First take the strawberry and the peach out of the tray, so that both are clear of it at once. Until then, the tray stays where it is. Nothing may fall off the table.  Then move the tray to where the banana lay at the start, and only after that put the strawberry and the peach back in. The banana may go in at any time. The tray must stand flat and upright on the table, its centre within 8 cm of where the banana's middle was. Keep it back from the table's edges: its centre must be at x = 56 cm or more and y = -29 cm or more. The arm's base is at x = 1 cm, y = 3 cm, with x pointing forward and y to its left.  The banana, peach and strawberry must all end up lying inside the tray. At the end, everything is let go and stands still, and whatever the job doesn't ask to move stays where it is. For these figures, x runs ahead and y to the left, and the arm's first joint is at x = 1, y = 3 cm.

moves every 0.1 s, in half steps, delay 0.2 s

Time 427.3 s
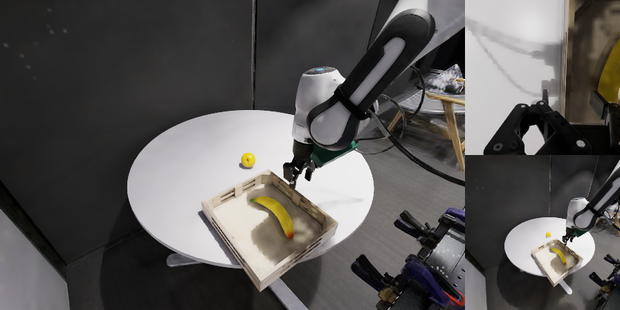C535 R552625390501600500414501448059e605473333

R505486488499494502500
R506486489
R505490494
R505494497
hold
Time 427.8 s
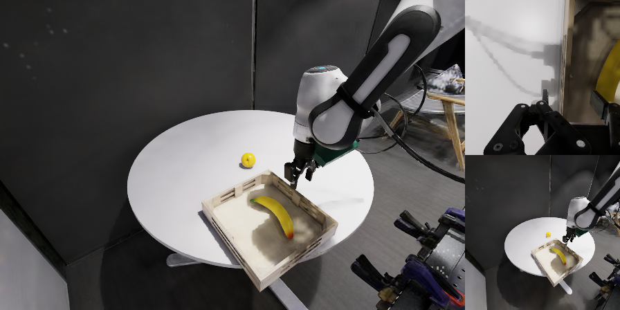C535 R553623389501600500416501446059e606472332

hold
hold
R497502500
R496502502
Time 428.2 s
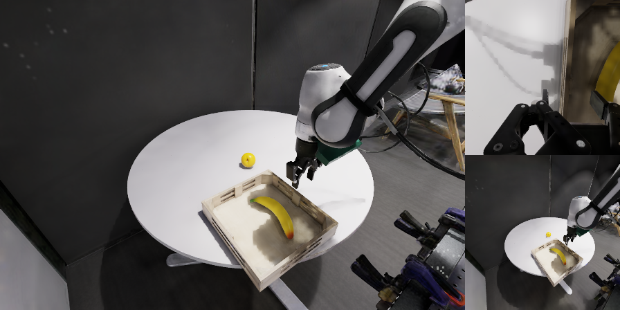C535 R553622389501600500416501446059e607471332

R497502503
R497502503
R497502503
R497502503
R497502503
R497502503
R497502503
R497502503
R497502503
R497502503
hold
R499504502
R500504500
R500504500
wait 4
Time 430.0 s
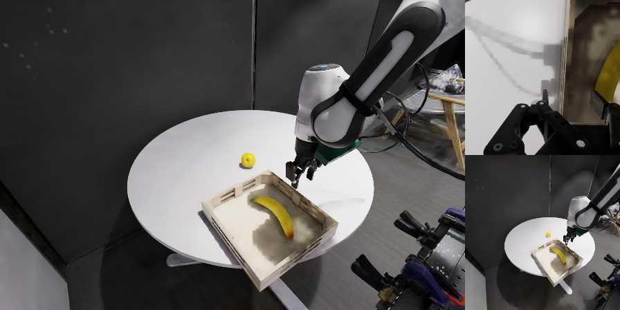C535 R553623389501600500416501446059e606472332

hold
R497528500
R496550499
R493566499
R490556502
R489550507
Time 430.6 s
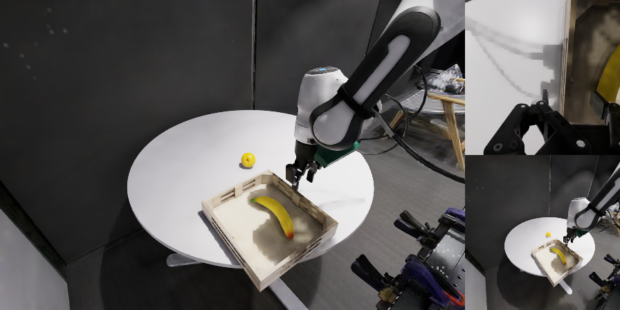C535 R554627388502600498416501446059e605474334

R489542507
R491536508505500504500
R491532508505500504500
R491528508505500504500
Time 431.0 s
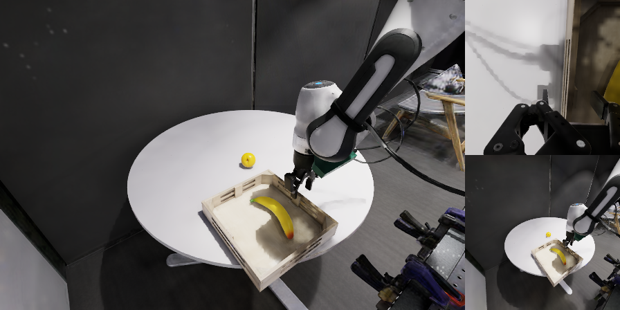C535 R553634388502600498416500446059e602478337

R494524508505500504500
R494522508506500502500
R494522508506500502500
R494520508506500502500
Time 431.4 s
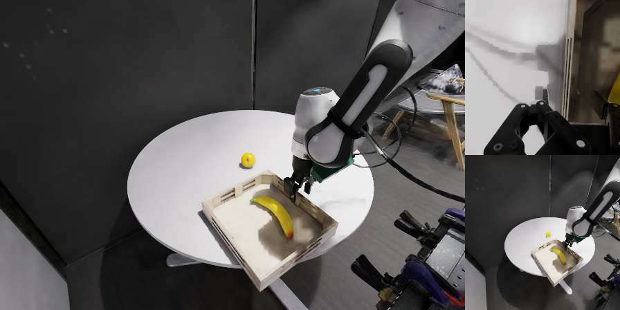C535 R553638388502600497416500446059e601481339

R492516506506500502500
R492510506506500502500
R492504506506500502460
R495502506505500504460
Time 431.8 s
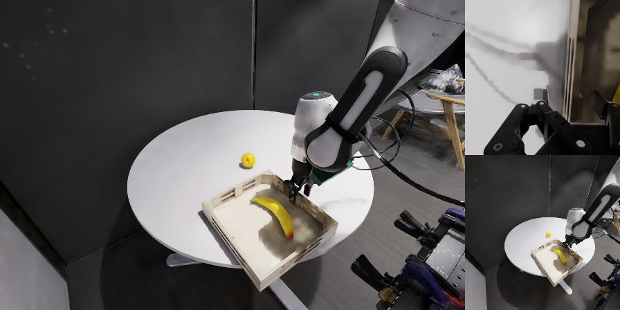C535 R553640388502600497416500446059e600482340

R495500506505500504460
R497502503504500501460
R500502500503500500463
R501502498502500501473
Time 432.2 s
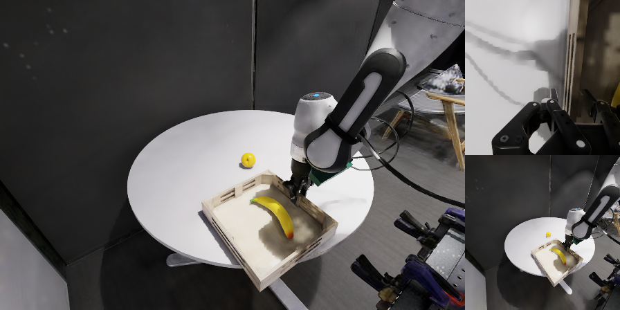C535 R552640389500600499416500446027e600483340

R500500497502500501483
R503500497500500500490
R503500497500500500490
R503500497500500500490
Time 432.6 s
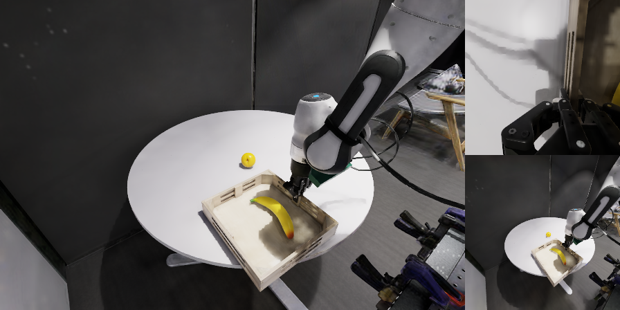C535 R552640389500600500416500446010e600483340

R503500497
R503500497
R503500497
R503500497
R503500497
R503500497
R503500497
R503500497
R503500497
R503500497
R503500497
R503500497
R529474524
R556450549
R576446568
R588444578
R589446574
R564452548497494497490
R556458542496494499490
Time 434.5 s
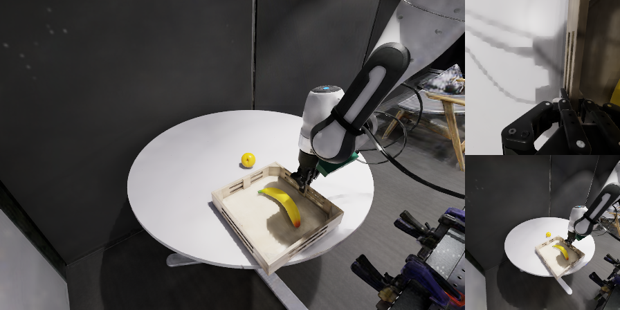C535 R563637401500600502415500448010e605482343

R552460543496494499490
R559460554496494499490
R547460547496494499490
R552462553496494499490
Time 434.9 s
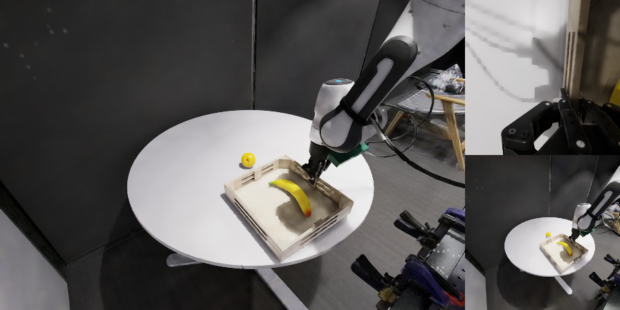C535 R572636407500600502415501448010e610481345

R552464556496494499490
R560468563496494499490
R548470552496494499490
R551476555494494501490
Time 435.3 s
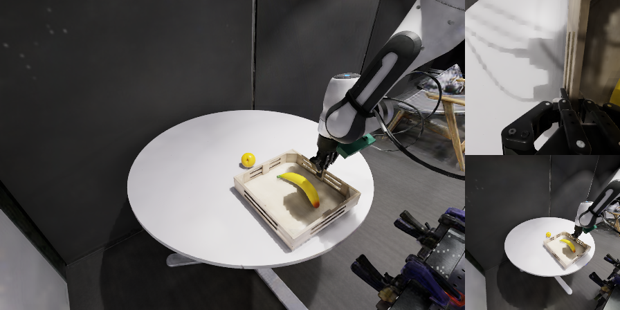C535 R580634415500600502415501448010e614481348

R551482558494494501490
R556486567494494501490
R542488556494494501490
R545492558494496501490
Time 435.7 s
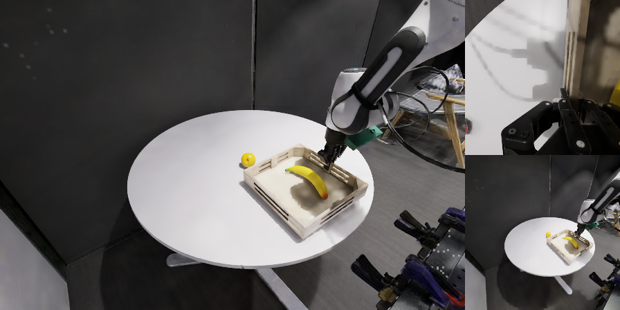C535 R589633423501600502415502448010e619482350

R547496562494496501490
R552498566494496501490
R542496558493494502490
R539502553493494502490
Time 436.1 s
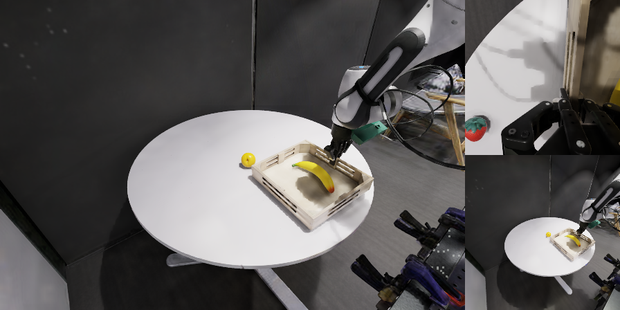C535 R598634431501600502415502448010e622485354

R530506545493494502490
R522508539495496503490
R518508535495496503490
R514508530495496503490
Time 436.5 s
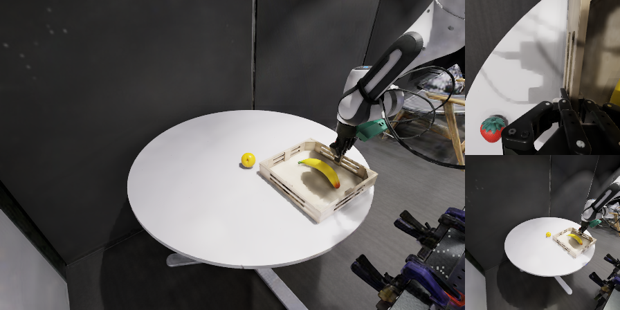C535 R604637437502600502415502447010e625488357

R514506527495496503490
R511504525495496503490
R511502522493496502490
R507500519493496502490
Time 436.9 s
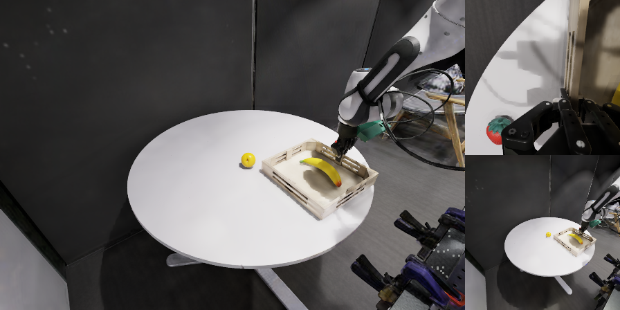C535 R607639440501600503415503447010e626491359

R506502515493498502490
R503506513495498503490
R502502510495498503490
R502502507495498503490
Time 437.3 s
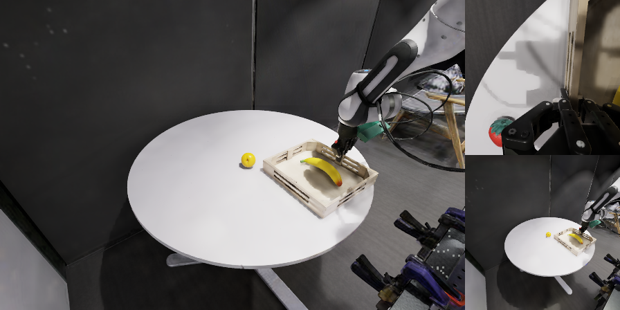C535 R608640442502600502415503447010e626493360

R502502507495498503532
R502502507495498503532
R502502507495498503532
R501502506495496503522
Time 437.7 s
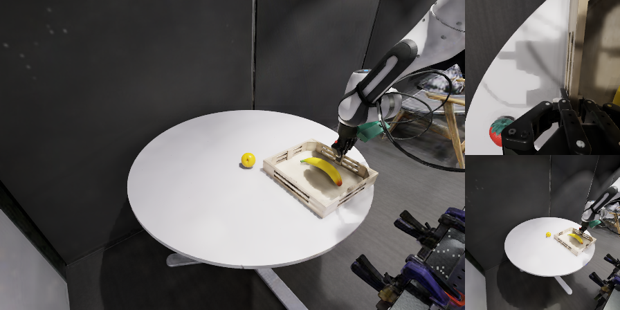C535 R608640442502600502415503447020e627493360

R497500503495496503513
R494498501
R494498498
R496498499
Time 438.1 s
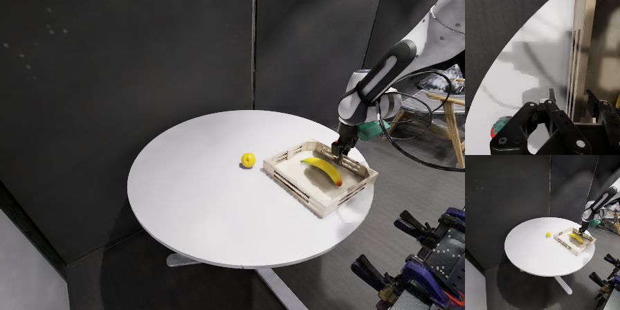C535 R608641443500600501416501446042e627494361

hold
hold
hold
hold
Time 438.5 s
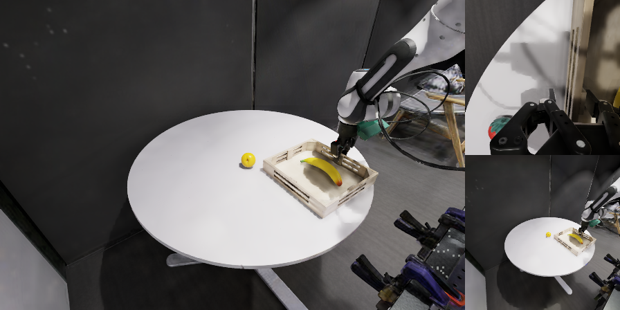C535 R608640443500600500416500446042e628493361

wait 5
R495462503
R488422511
R490388525
R493364536
R509376549498502499540
R522402558498500499540
R528434554498500499540
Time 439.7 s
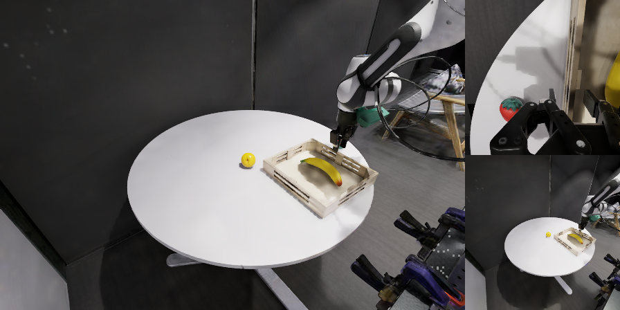C535 R606625449500600500416500446044e629489358

R539470563500500500530
R540494567500500500521
R538510570500500500512
R527518556
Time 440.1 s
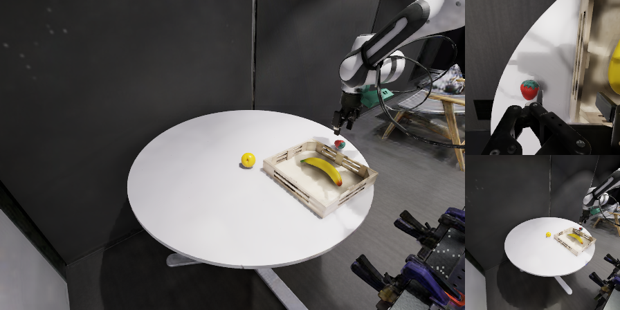C535 R611616457500600500416500446081e631488358

R520526551
R514526543
R512524541
R512522539
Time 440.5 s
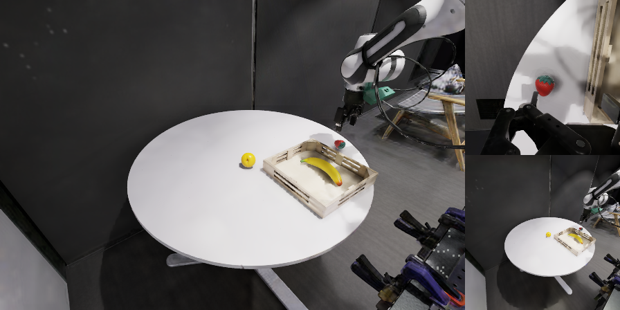C535 R616619464500600500416499446084e633493362

R512518533
R511516530
R510514526
R510512526
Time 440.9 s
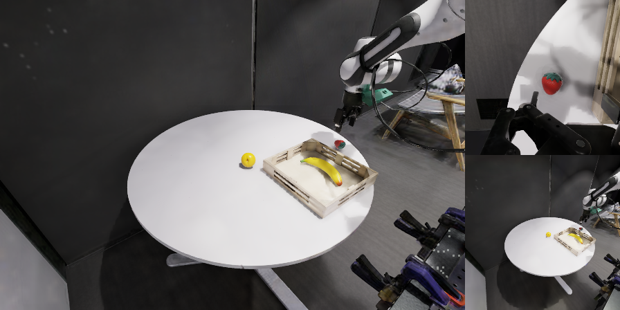C535 R617621468499600500416499446084e633498364

R509512523
R509510520
R506506515
R503504513
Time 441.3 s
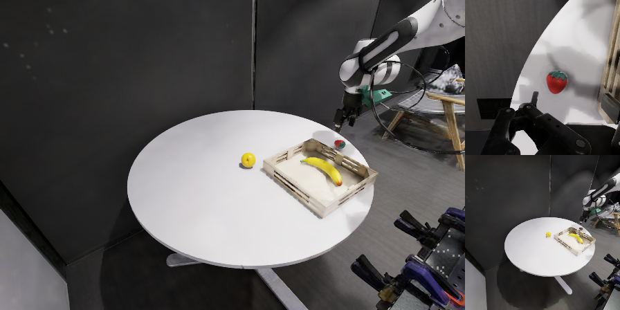C535 R619623470499600500416499446084e633501365

R502502510
R501500508
R502500507
R502500504
